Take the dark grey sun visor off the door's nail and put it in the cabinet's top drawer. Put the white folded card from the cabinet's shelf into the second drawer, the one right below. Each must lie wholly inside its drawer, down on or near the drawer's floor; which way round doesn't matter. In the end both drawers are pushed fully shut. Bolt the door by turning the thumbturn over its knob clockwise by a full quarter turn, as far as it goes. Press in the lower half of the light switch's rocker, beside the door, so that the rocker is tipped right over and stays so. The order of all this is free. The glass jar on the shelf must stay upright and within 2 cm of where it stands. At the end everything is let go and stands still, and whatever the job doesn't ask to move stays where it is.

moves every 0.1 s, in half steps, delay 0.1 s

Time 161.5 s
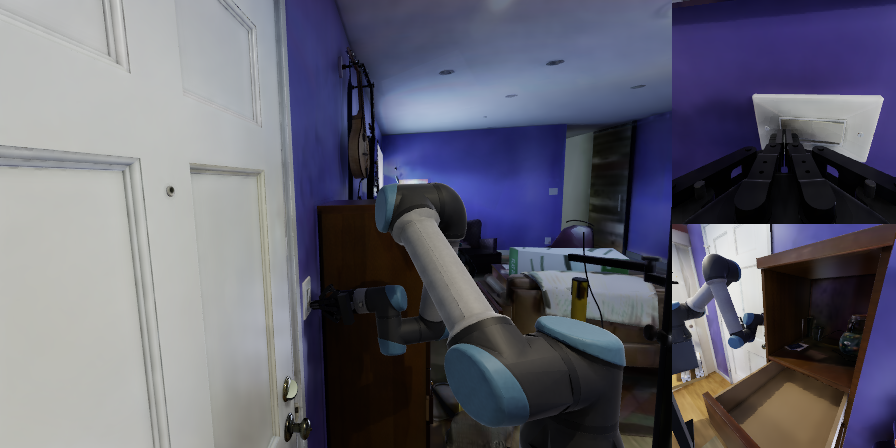C507 R477602511412521542481402509001

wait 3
R539500493
R579500487
R577500486
R562496489
R539494493
R520492497
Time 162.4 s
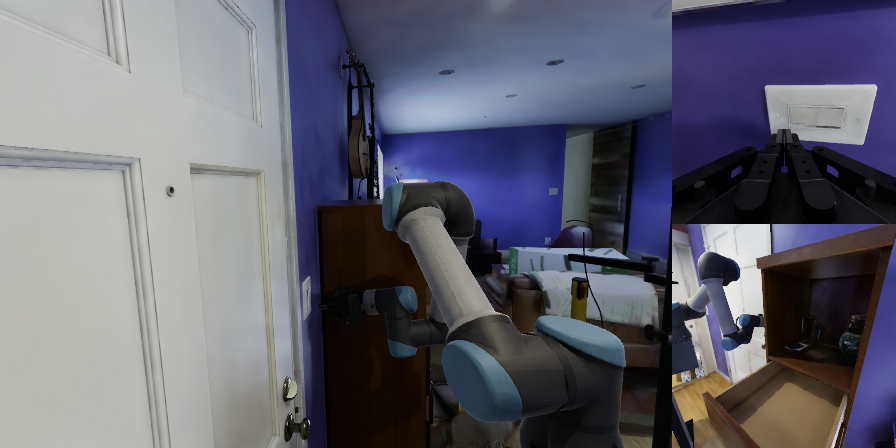C507 R485603510412521542481402510001

R512492499
R507490499
R504492500
R502492501
R500496500
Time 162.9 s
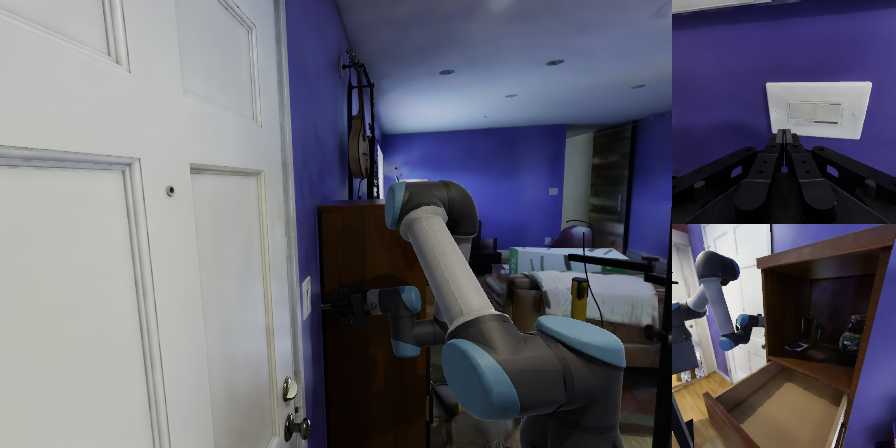C507 R487603509412521542481402509001

hold
hold
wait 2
R499510479506496501499
R499520459512492499499
R499540419525484499499
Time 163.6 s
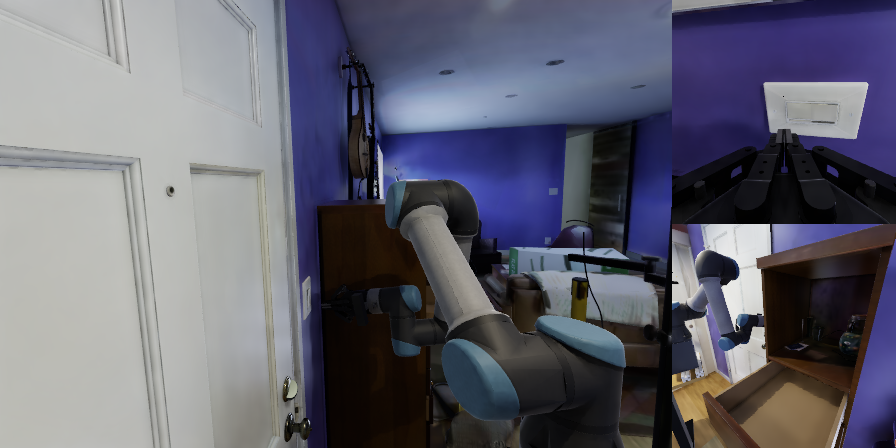C507 R487602509412520542481402508001

R502558384535478498499
R499578353547474497499
R496592334553470498499
R492606325555470497514
R484616321556470500508
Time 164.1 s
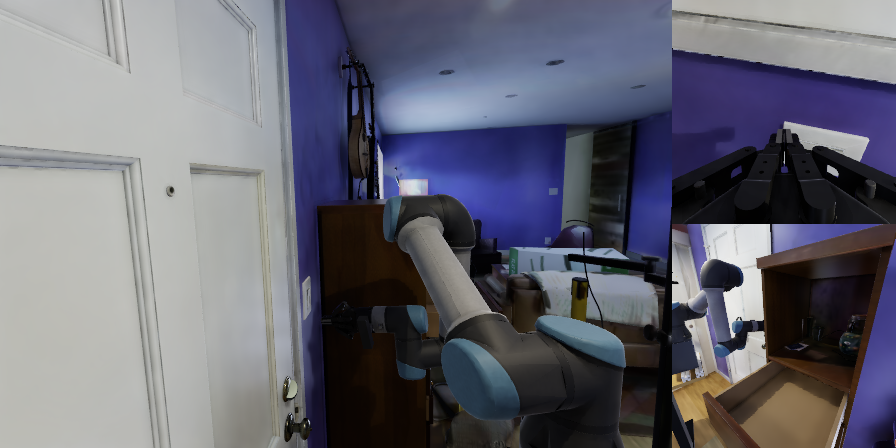C507 R486610492407514535481403486001

R476626323556472500517
R471632325555474502517
R468628339551478502513
R468624353548480502514
R473606378539484502512
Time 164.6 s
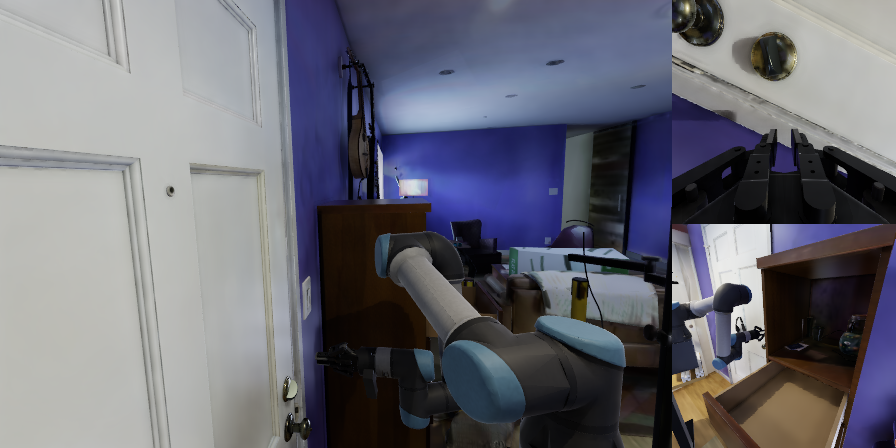C507 R483628467403505525485412456017

R476588398533486501510
R485562429521490502505
R490540454513494500500
R494526472506496501500
R497516485
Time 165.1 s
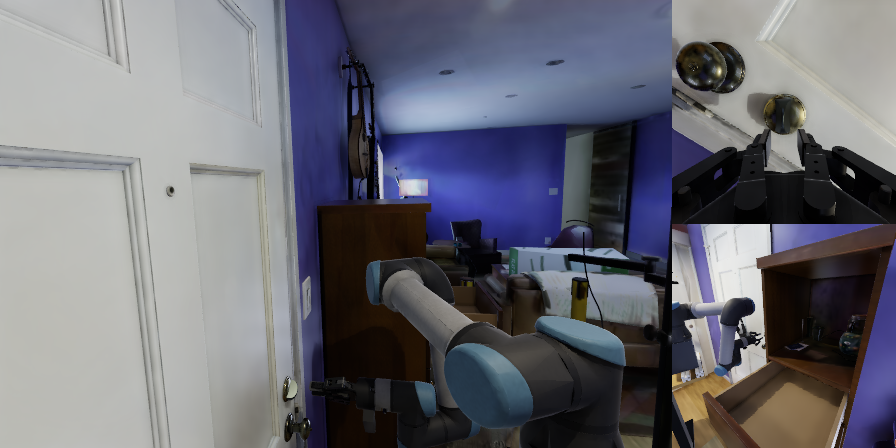C507 R480639453402500519489420441028

R498510490
R498508495
R500506496
R499504497
hold
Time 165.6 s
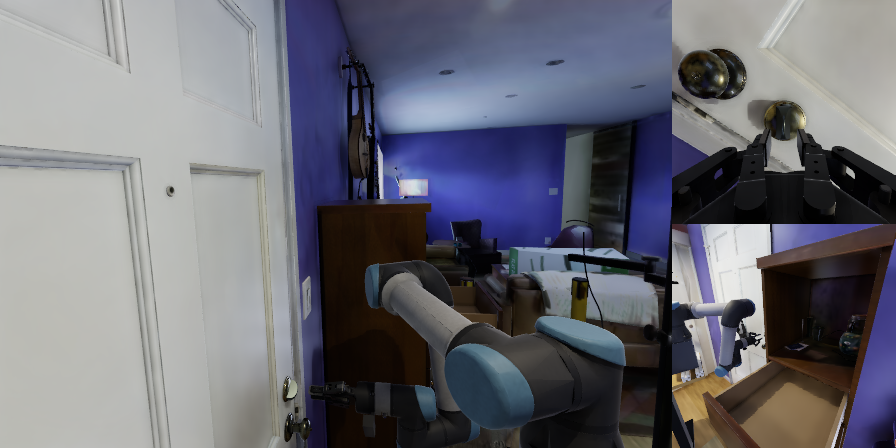C507 R479641452402500518489420441028

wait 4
R488498505
R476496508
R458496512
R443494515
R440494516
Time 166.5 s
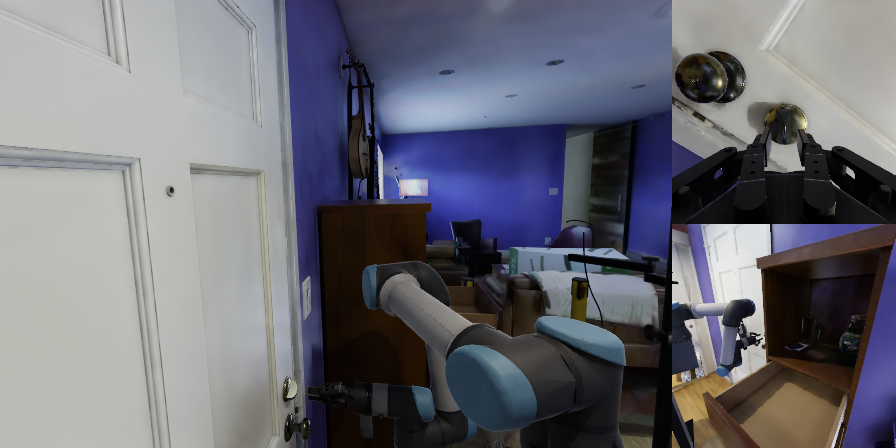C507 R477641452402500518489420441028

R441494514
R451494513
R460494511
R473494509486500502500
R483492507470500505500
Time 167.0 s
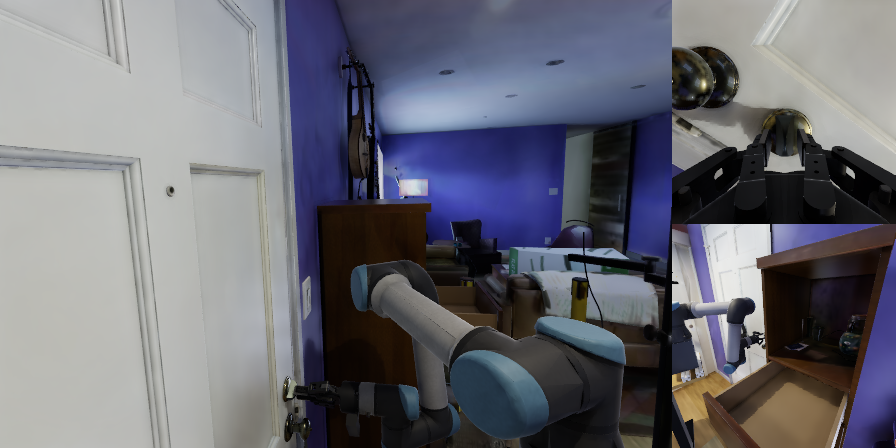C507 R469641453402500518489419442028

R490492506441500510500
R495492506414500514500
R495494504391502520500
R498494504374502523500
R498494504365502525500
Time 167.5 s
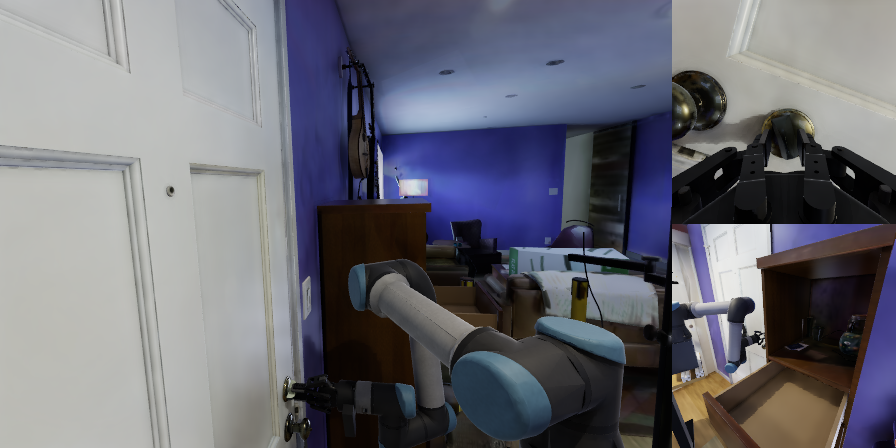C507 R467641454402501518494404472028

R498494504360500527500
R498494504357500528500
R498494504356500527500
R499494502363500526500
R501496503370500525500
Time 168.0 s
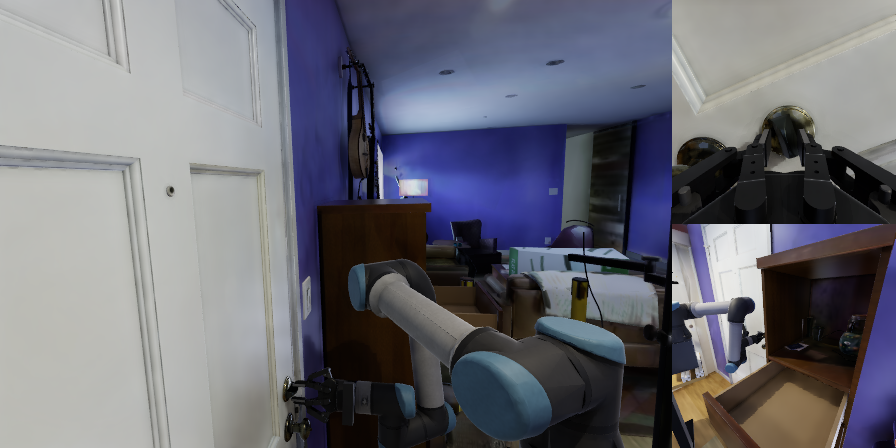C507 R467641454402501517507410544028

R501496503388500521500
R500496504406500517500
R500496504426500513500
R500496504440500512500
R500496504450502510500
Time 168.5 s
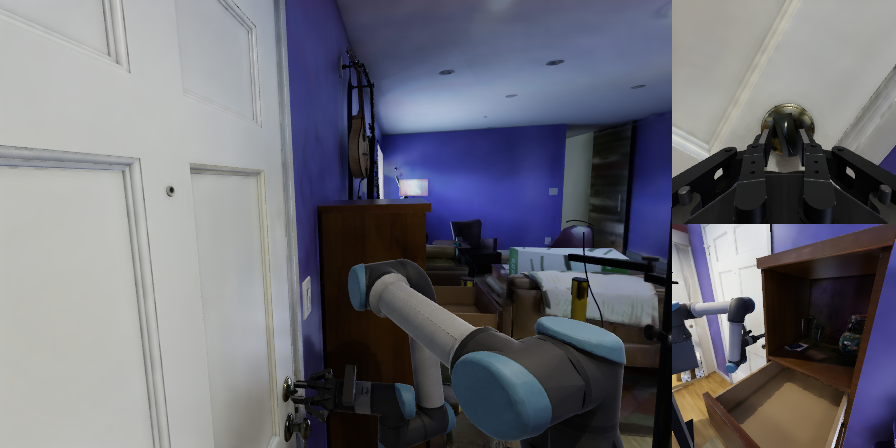C507 R467641454401500517515449585028

R500496504455502508500
R501496503458500508500
R501496503460500508500
R499496502460500508500
R499496502460500508500
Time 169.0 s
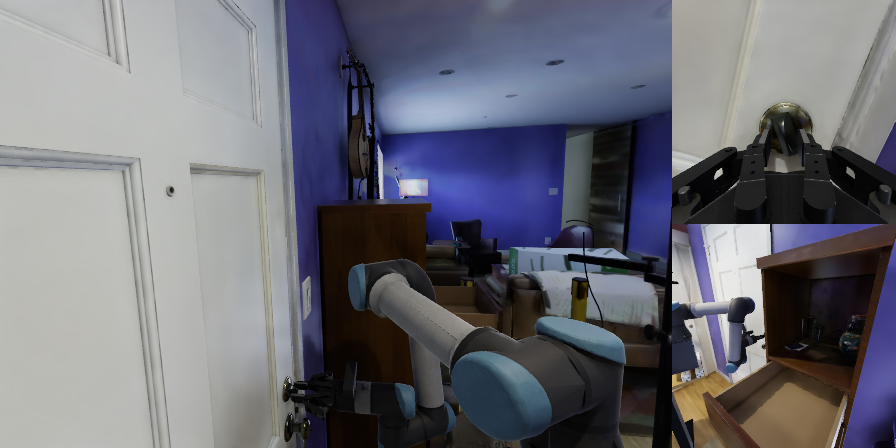C507 R467641454402500518517472595028

R500500500500500500500
R500500500500500500500
R500500500507500499500
R503498499
hold
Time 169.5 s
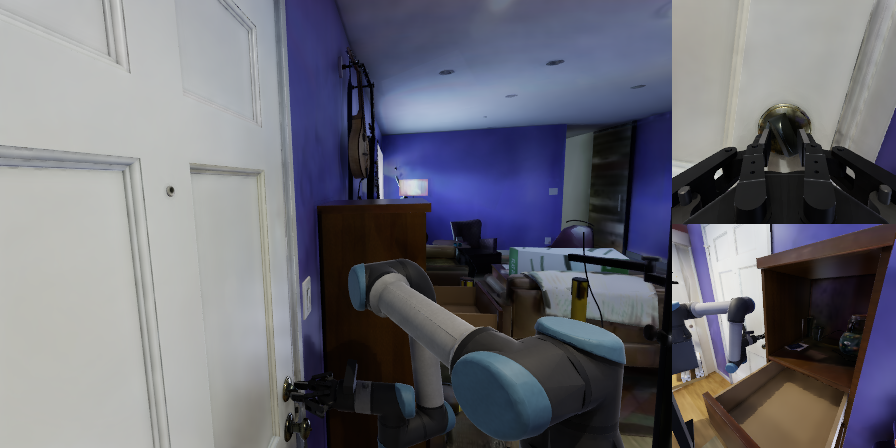C507 R467640454402500518517479596028

hold
R514500498505500498500
R526500498508500497500
R547494479512502490500
R563488461515502485500
